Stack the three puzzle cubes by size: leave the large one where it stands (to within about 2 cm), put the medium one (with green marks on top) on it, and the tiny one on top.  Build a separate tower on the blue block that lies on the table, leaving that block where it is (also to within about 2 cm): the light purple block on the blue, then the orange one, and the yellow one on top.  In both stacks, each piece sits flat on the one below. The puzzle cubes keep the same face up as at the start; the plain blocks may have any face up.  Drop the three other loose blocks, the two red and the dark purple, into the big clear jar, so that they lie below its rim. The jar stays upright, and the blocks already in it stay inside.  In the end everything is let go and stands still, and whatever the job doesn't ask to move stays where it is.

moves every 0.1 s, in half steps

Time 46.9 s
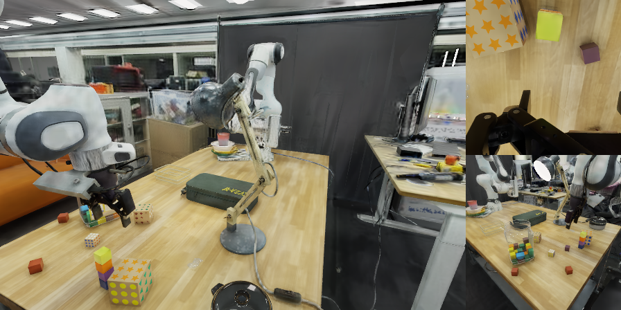C517 R423590381504599511405501531088e393437310

R498530580511476500500
R498532580511474500500
R499530587515470499500
R501528594518470498500
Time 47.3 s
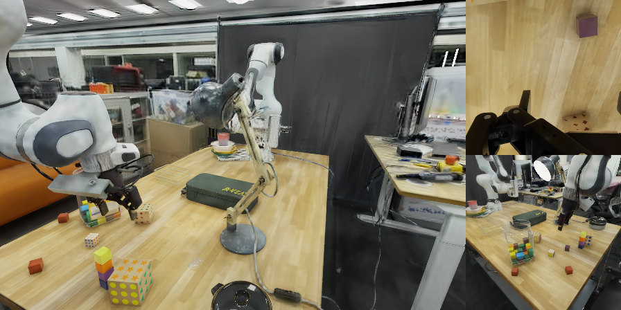C517 R422593393504598519402500520088e397441316

R501532600518470498500
R502536604517470500500
R500538608517468500500
R503532584515476501500
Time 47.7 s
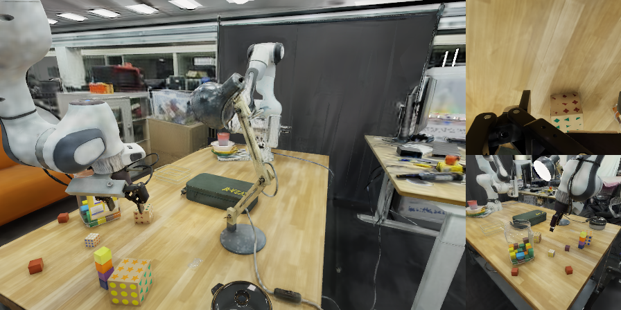C517 R421596406502596527400500507088e402447322

R503530584513478500500
R502528585513480500500
R499524589513480500500
R499522576510482501500
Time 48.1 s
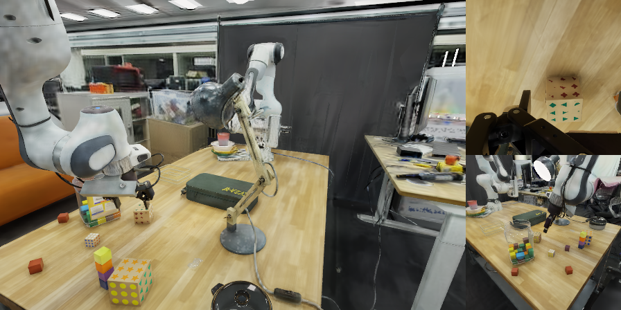C517 R421599416500595532400501499088e406453327

R500522568510484501500
R503522558508488503500
R503520552508488503500
R502516547506490502500
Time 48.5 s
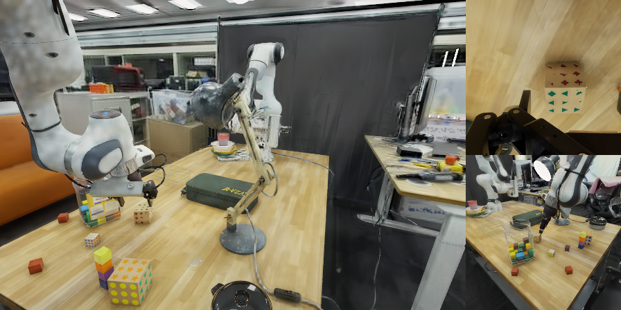C517 R420601423498594535400500495088e409458329

R501514540506490502500
R501512534504492501500
R500514530504492501500
R502516526502494501500
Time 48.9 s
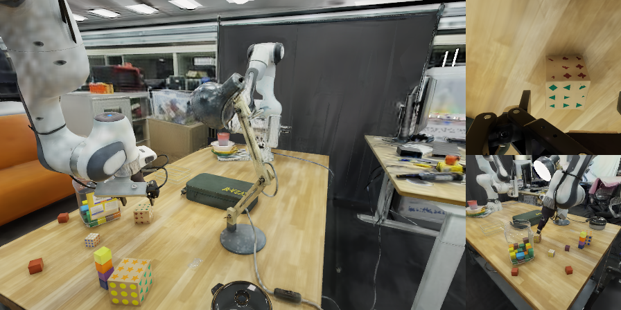C517 R421603426497593536400500493088e411461331

R500518525502494501500
R498516523502494501500
R498512518502494501500
R499508516503494499500
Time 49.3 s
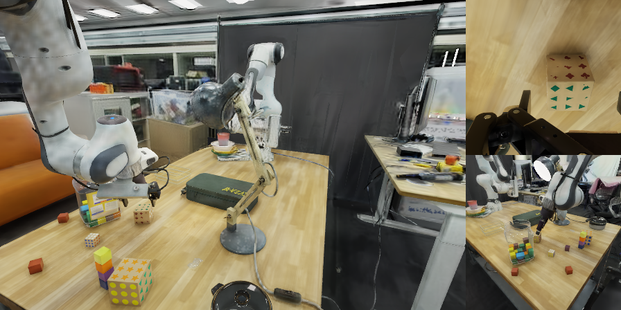C517 R421604428497593536400499493088e411462332

R497504514501494498500
R497504514501494498500
R498504512501494498500
R499504510
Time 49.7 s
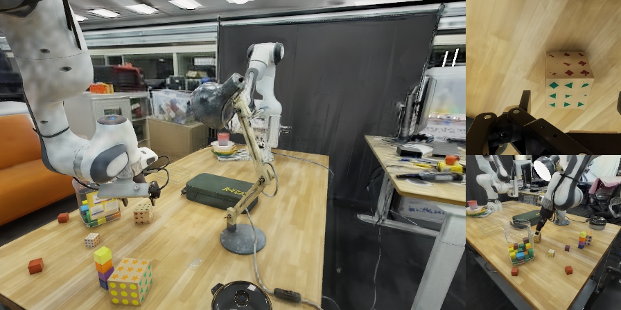C517 R420604429497593537400500491088e411463332

R502504505
R501504503
hold
hold
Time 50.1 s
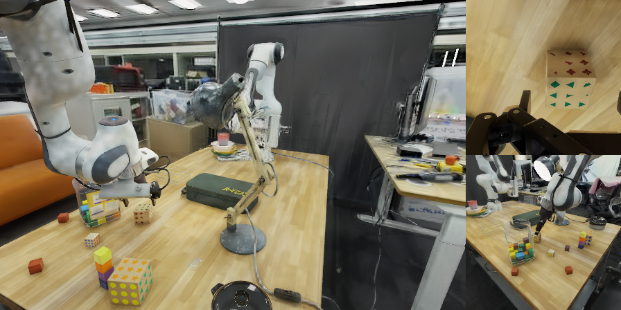C517 R420605430497593537400500490088e412464333

hold
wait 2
R500516506499502502491
R500536513499504502491
R500550519499504502493
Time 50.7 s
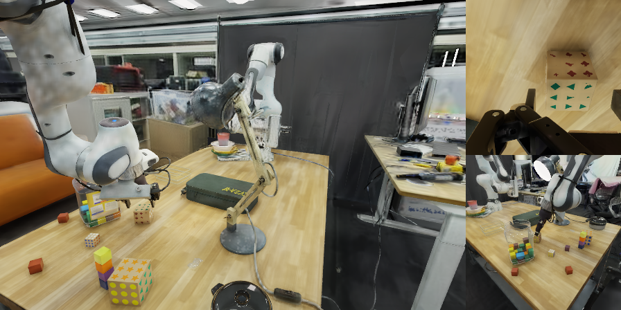C517 R420607430497593537400500490079e412465334

R498558523
R500552523
R500540523
R504524518
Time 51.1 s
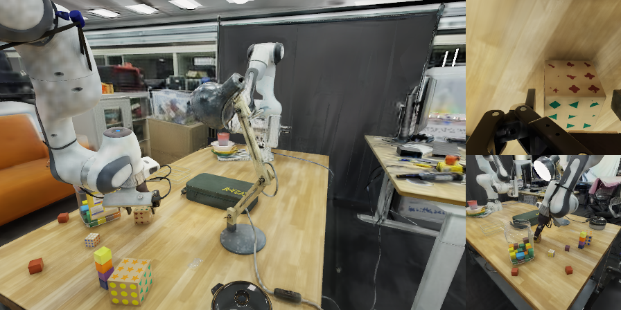C517 R420614432496593536400499490079e412471338

R504510514
R505502510
R504500506
R503498503
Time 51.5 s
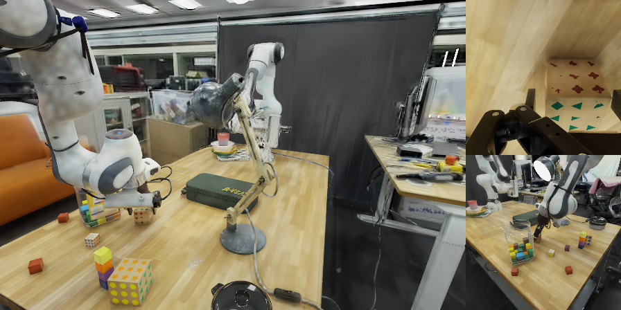C517 R420615433496593536400499491079e412473338

R503500503
R501500503503502499460
R501500503503502499460
R499500502502502501460
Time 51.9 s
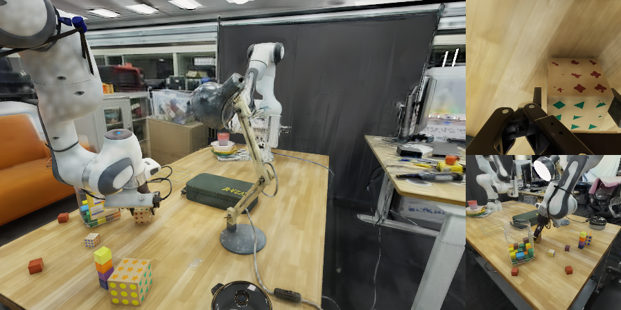C517 R420615434497593537400500491063e412473339

R500500500502502501460
R500500500500500500460
R499500497500500500460
R499500497500500500460
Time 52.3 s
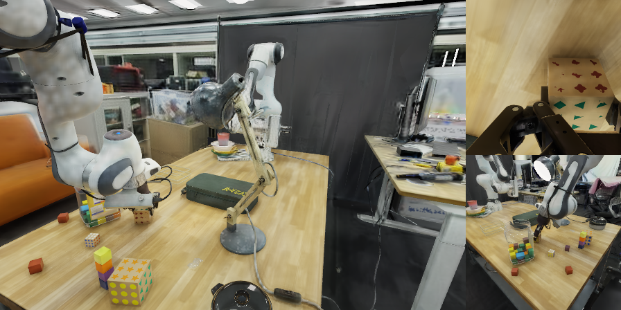C517 R420615434497593537400500491054e412473339

R499500497500500500460
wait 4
R501486492
R500472487
R505452472
R510432459
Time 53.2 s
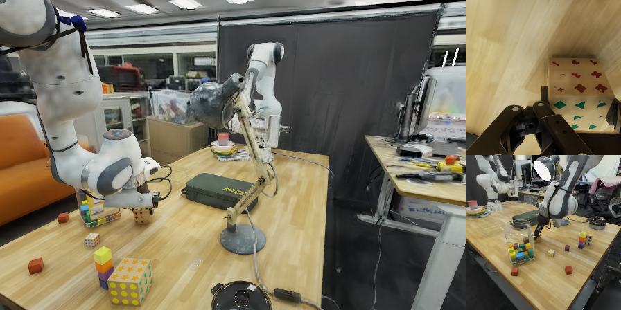C517 R421614433497593538400500492054e412471338

R521426435497502501490
R528428414497502501490
R529438404497502501490
R528444395
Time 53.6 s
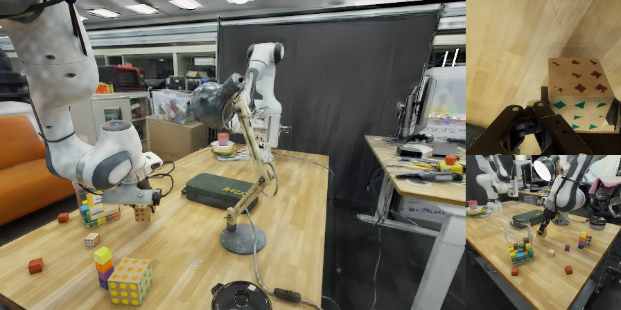C517 R426606424498593538400499496054e414464331

R524450394498498499490
R522450393498498499490
R513458415
R512456417499496497490
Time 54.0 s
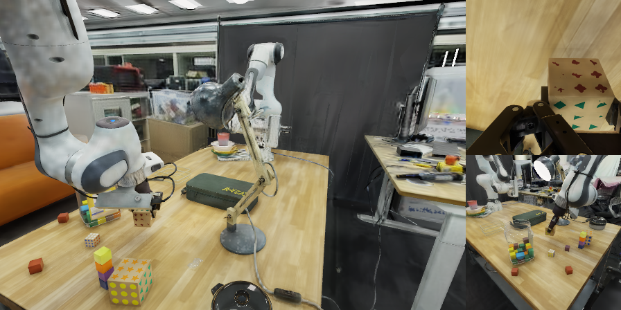C517 R431603412498593537400498500054e418457322

R514454416
R520450407501496496490
R517456421
R522456419499496496490
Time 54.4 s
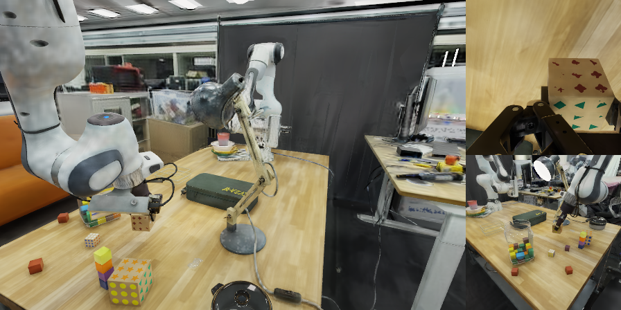C517 R434599401499593538400498502054e420452315

R525454417499498497490
R528452412
R524458426
R524462419498496495490
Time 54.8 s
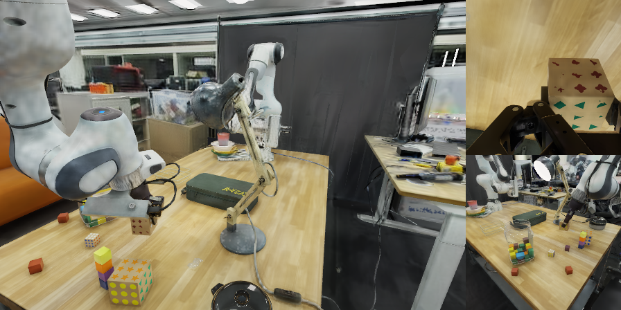C517 R439595391500592538400498505054e422448305

R523464415498496495490
R524462407498496495490
R519466422498496495490
R515472414498496495490
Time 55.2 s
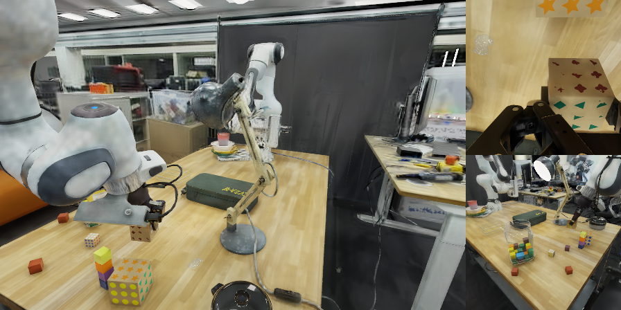C517 R443592380501592538400498508054e422445296

R507476413497496497490
R501478411498494495490
R502480422498494495490
R497484431498494495490
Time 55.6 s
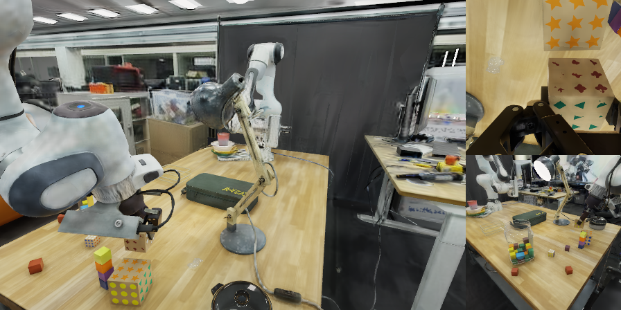C517 R444590369501592538400497509054e422443288

R493486442498494495490
R489488452498492493490
R492490457498492493490
R494490464498492493490
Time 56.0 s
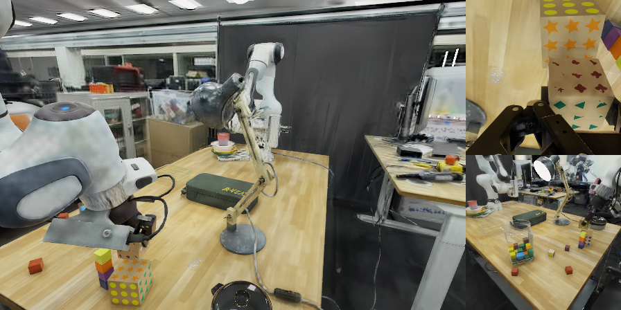C517 R443590363501592538401497510054e422442284

R496490469498492493490
R495492471498492493490
R495494473498492493490
R495498473498492493490
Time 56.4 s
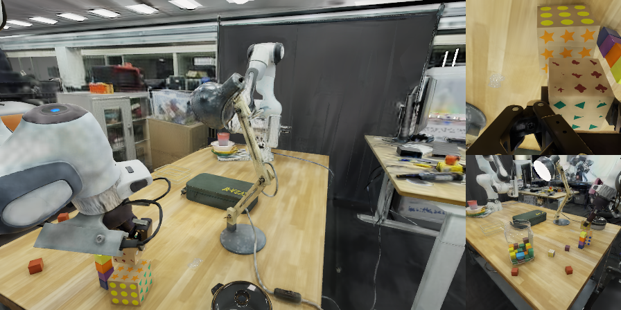C517 R442591361501592539401497510054e421441283

R498498474496492492490
R503496478496492494490
R503494484496492494490
R504492489498492493490
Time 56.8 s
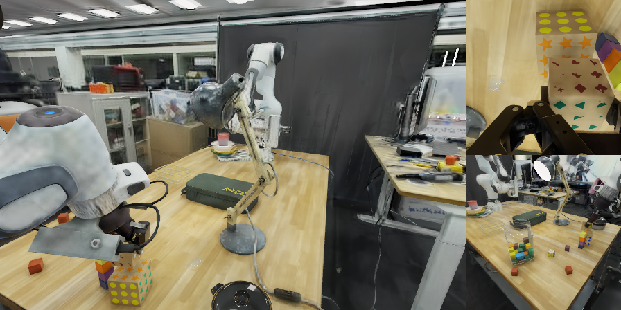C517 R441591359501592538401497510054e421441283

R504492489498492493490
R504492489498492493490
R504494489498494495490
R503494491497496497490
